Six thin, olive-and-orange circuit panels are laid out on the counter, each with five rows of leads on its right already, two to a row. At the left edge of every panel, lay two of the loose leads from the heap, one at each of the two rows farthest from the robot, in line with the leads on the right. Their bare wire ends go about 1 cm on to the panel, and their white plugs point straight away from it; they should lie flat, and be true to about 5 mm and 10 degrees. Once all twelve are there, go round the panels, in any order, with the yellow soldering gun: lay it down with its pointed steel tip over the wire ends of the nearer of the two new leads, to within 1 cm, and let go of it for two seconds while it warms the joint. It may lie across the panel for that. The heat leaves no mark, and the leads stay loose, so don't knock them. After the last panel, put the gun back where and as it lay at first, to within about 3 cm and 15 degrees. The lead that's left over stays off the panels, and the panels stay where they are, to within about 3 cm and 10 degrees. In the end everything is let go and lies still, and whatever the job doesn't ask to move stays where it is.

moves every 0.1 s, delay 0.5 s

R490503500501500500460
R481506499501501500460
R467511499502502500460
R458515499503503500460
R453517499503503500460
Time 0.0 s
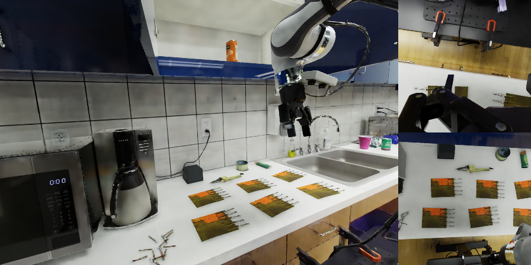C508 R578522379504596473416489447087e620433289

R451518499503503500464
R451517500503503500473
R452517500503504500483
R452517501503504500492
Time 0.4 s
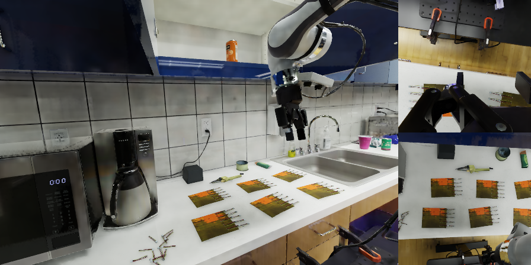C508 R573524378504597474416489447061e619433290

R451516501503504500500
R450515502503504500500
R449514502503504500500
R449513503503504500500
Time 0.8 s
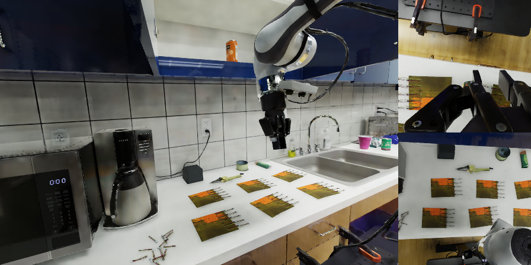C508 R559529377504597477415491448024e616431294

R448513503503504500500
R448514503503504500500
R447514503502504500500
R446515502502504501500
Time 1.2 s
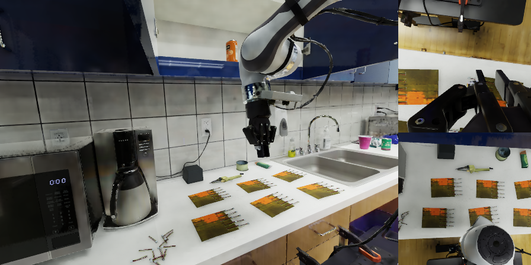C508 R545534376503598481414493449020e612430299

R446515502502504501500
R446515502502504501500
R446514502502504501500
R446514503502504500500
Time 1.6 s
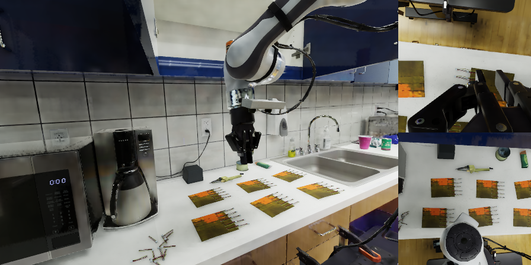C508 R532539375503599484413495451020e606429305

R446515503503503500500
R447515504503503500500
R447516505503503500500
R447516505503503499500
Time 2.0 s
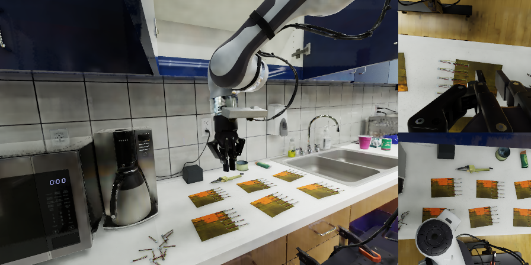C508 R518543374502599487412496452020e599428312

R447516505504503499500
R446516505504503500500
R446516504504503500500
R446516504503503500500
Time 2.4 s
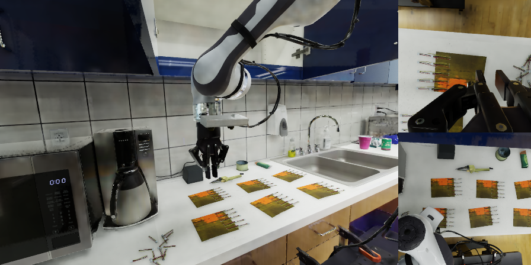C508 R505547373501599489411496454020e592429319

R446516504503503500500
R445516505503503501500
R444516505504504501500
R447516505504504501500
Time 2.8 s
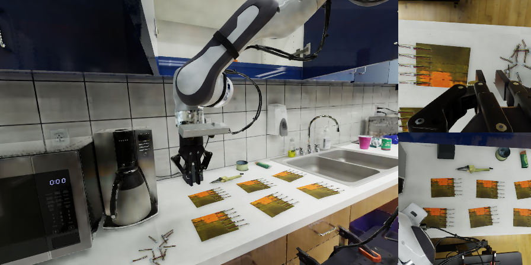C508 R490552372501600492410498456020e583433327

R451514505503503500500
R458512505503503500500
R465509507502502500500
R472507507502502500500
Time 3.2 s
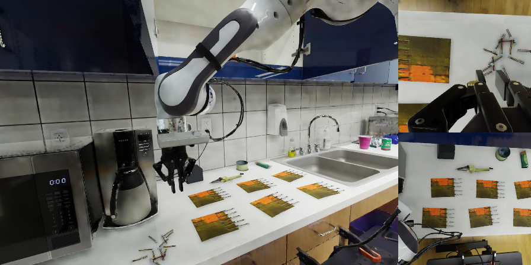C508 R476557371501600495409499458020e574438333

R477505507502502500500
R482503507503502499500
R485502506503502499500
R487501506502502499500
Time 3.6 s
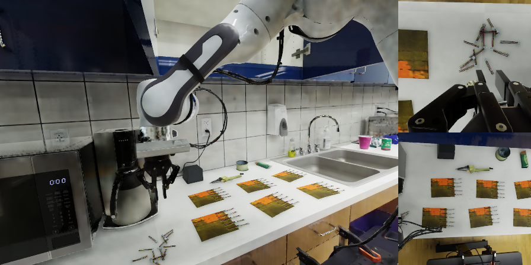C508 R463561370500600497409499459020e565443338

R488501505
R488501506
R490501506502501498500
R493501505502501498500
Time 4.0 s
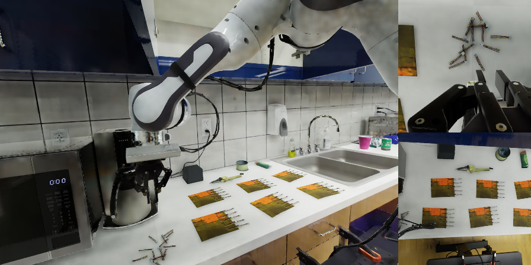C508 R457564370499600498408498460020e561447340

R496500505502501498500
R498499505502501498500
R499498505502501498500
R499497505502501498500
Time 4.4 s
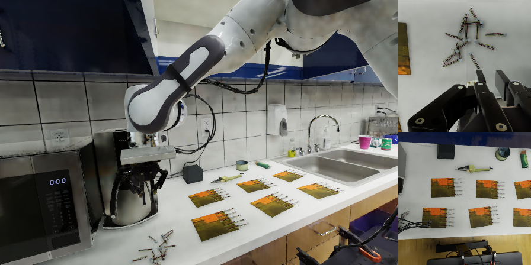C508 R454564370498600498408498461020e559449340

R499497505502502498500
R500498504
R500499502
hold
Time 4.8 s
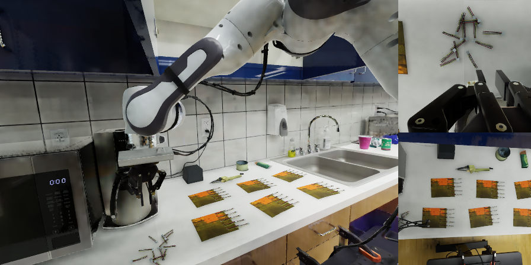C508 R453565370498600499408498460020e558450341

hold
hold
hold
hold
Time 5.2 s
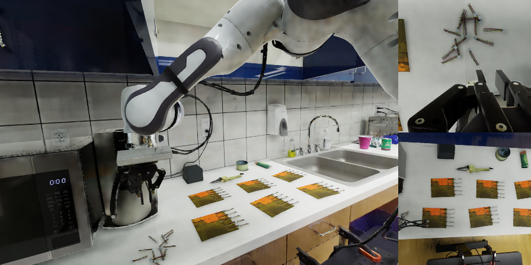C508 R452564371499600500408499462020e557450340

hold
R498504497500492500500
R496509493500484500500
R494514490499477500500
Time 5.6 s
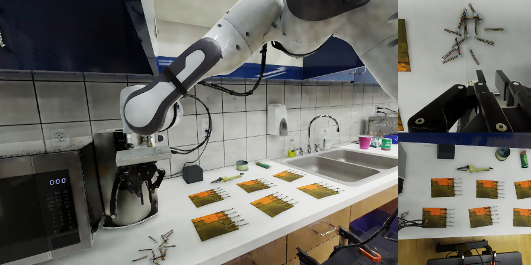C508 R452565372500600500407500462020e557450340

R492517488499473500500
R490518488499472501500
R489518489499472502500
R488518489498471503500
R487517489498471503500
R486517490498471503500
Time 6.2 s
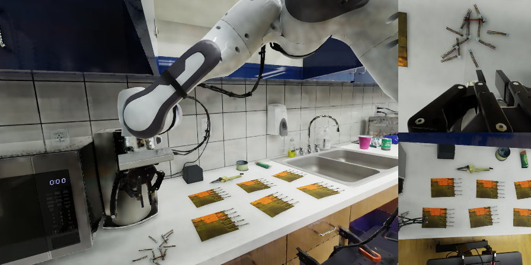C508 R452567370501600501413502450020e556451341

R486517490498471504500
R485517490498471504500
R486517490498471504500
R486517490498472504500
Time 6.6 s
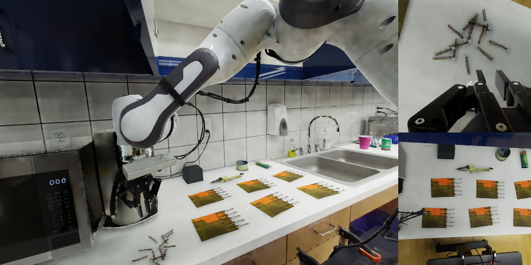C508 R451572366503600501430503429020e554454342

R486517489498472504500
R485517489497471504500
R485517488497471504500
R485517489497471504500
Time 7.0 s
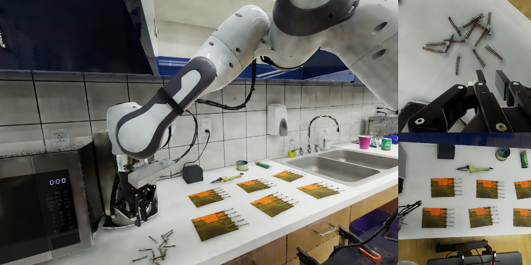C508 R450577363504600502452503412020e551457343

R485517489497471505500
R485516489497473505500
R486514490497476504500
R487511491497479504500
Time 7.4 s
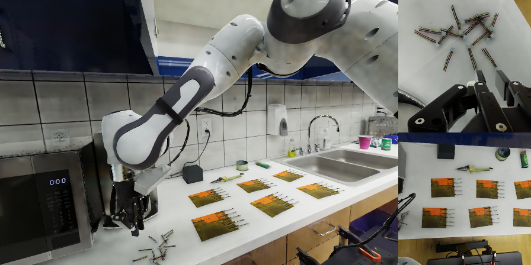C508 R448583360504600502478503403020e549460344

R488506493497485504500
R489505494497487505500
R489504494498487505500
R490505493498486504500
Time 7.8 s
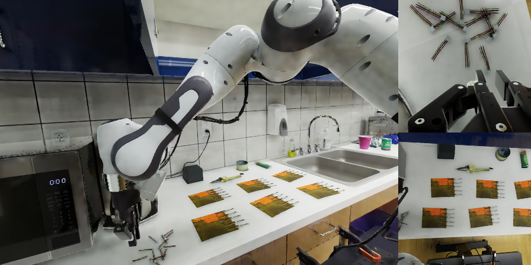C508 R446588357504600502504502400020e547464346

R489506492497485504500
R490505492497488504500
R491503494497491504500
R492501496497494504500
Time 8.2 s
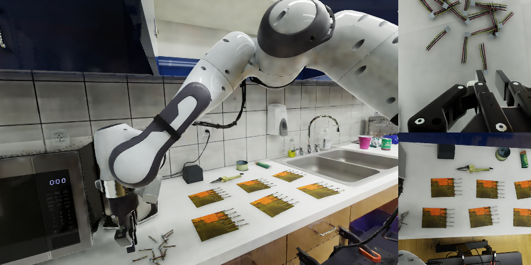C508 R445591356504600502518501402020e545466346

R492499496498496504500
R492499496498497505500
R493498496498497504500
R495499497498498504500
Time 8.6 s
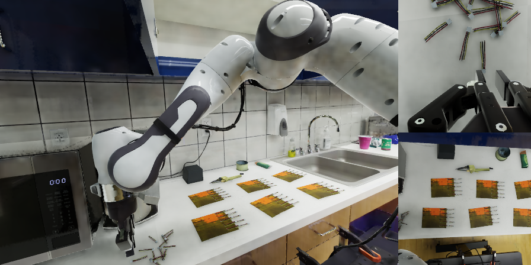C508 R444592355504600502529501404020e545467347

R498500498498498502500
hold
R502501498
R502501498
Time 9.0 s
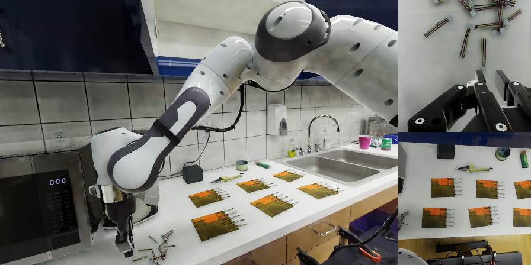C508 R443593355503600501531501405020e544468347

R502500498
hold
hold
hold
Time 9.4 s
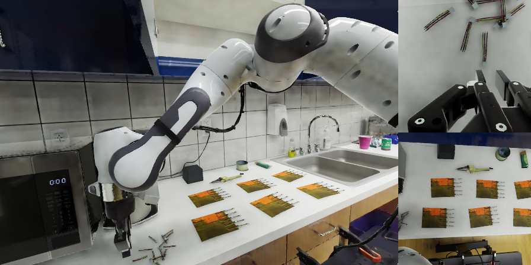C508 R442592354500600500533500406020e545468348

hold
hold
R505505503
R510510505
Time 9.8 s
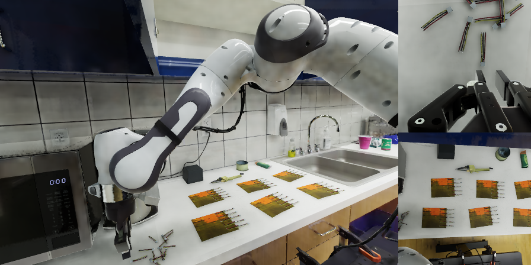C508 R442593354500600499534499406020e545468349

R509510505
R510513507
R509513507
R507511506
R505511505
R503510505
R501509505
R500509504
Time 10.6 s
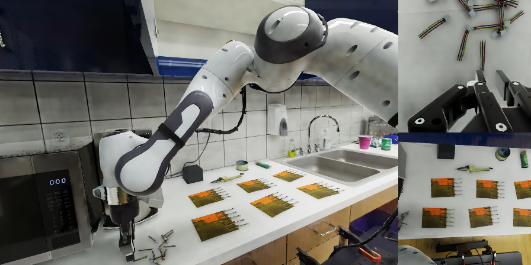C508 R445596354500600498533498406020e545468349

R499509504
R499509504
R498509504
R498509504
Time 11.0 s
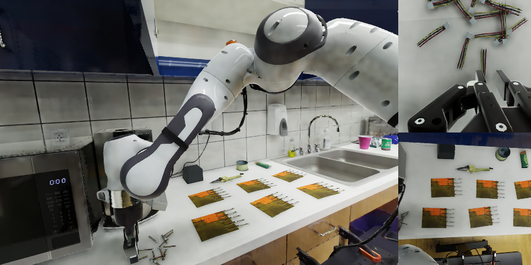C508 R447598355500600498533498406020e546469350

R498508504
R497508504
R497508504
R497508504
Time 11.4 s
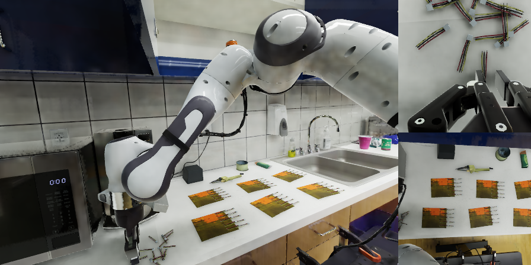C508 R447599355500600498533498406020e545469350

R497507504
R497507504
R497507504
R497507504
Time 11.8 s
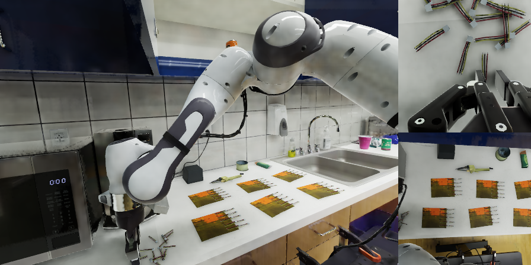C508 R447601355500600498533498406020e545470350

R497507503
R497507503
R498507502
R498507502
R499507501
R499507501
R500507500
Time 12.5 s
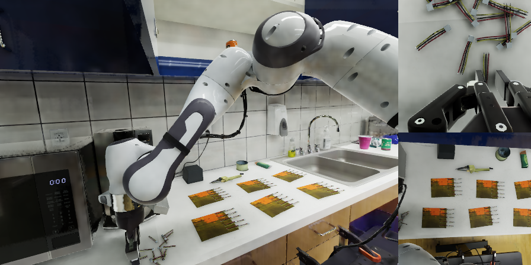C508 R447601355500600499534499406020e545470350

R500507500
R500507500
R500507500
R500507500
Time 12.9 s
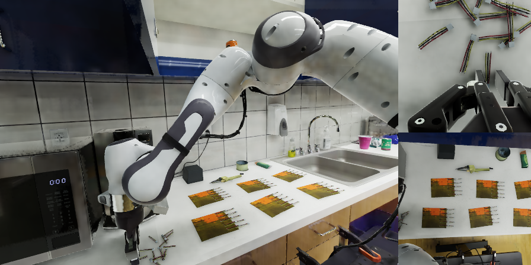C508 R447601356500600500534500406020e545470350

R500507500
R500504500
R500502500
R500502500500501500480
R500502500500501500480
R500502499500501500482
R502502495499501499492
R502502494499501499495
R502502494499501499495
R502502494499501499495
R502502494
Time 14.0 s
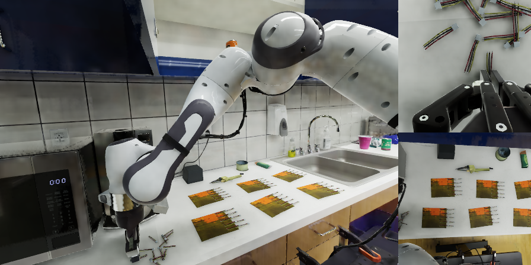C508 R446601357499600501534501406007e545470350

R502502494
R502502494
R502502494
R502498494
R502494494
R502488494
R502482494
R502474494
R502465494
R503466494
R505469494
R508474493498501498495
R510479493498501497495
R511480492498501497495
R510482494498500497495
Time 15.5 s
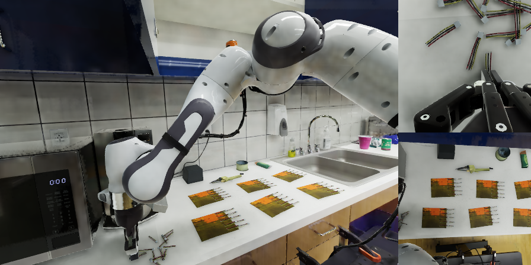C508 R445599358498600501534502406005e545470350

R509487496
R507493498
R504499500
R501503500
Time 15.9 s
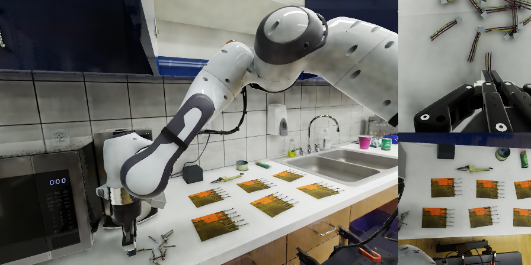C508 R444596357498600501533501406005e546468349

R499503500
R497503500
R496502500
R496502500
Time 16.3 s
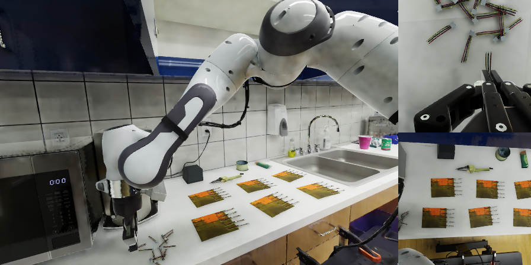C508 R446591356500600500533500406005e548465349

R496502500
R496502500
R496502500
R496502500
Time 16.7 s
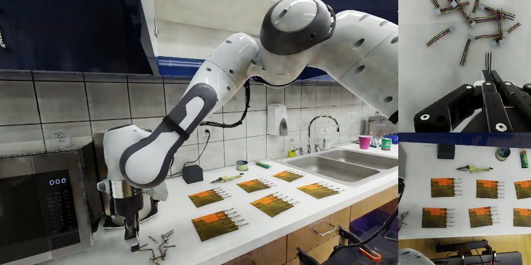C508 R447592356501600500534499406005e548464349

R505502505
R513502509
R526501516
R538500520
R542498520
R546494520
R549492519
R549491517
R551491517
R552491518502501501495
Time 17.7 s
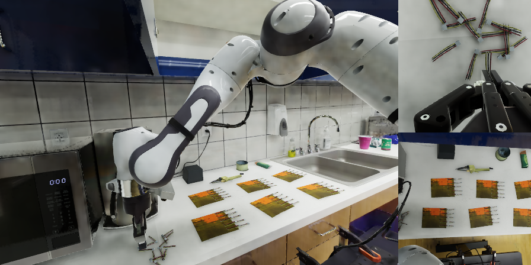C508 R453594361501600499533498406005e550463351

R551492517
R551492518
R551492519
R550492519
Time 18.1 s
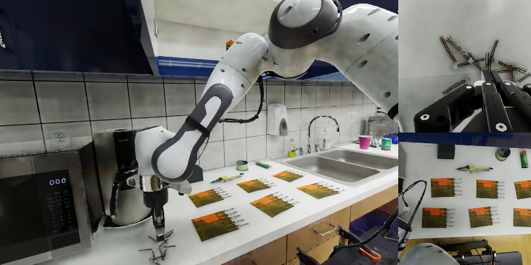C508 R463594367501600498533498406005e556459353

R551492519
R551492520
R550493519
R550493520
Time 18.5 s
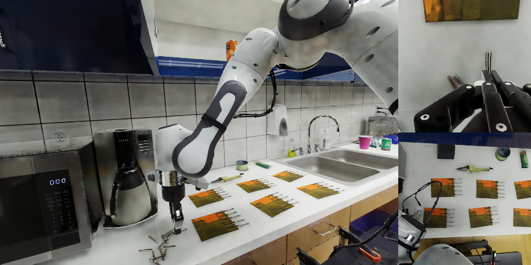C508 R475594373501600498532498405005e563454354

R550493520
R549493519
R549493519
R550493520
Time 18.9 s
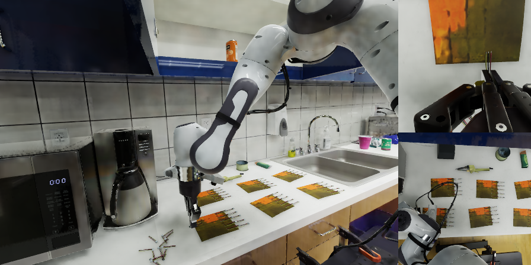C508 R490594381501600498532498405005e570450355

R548493519
R549493520
R549493519
R547493519
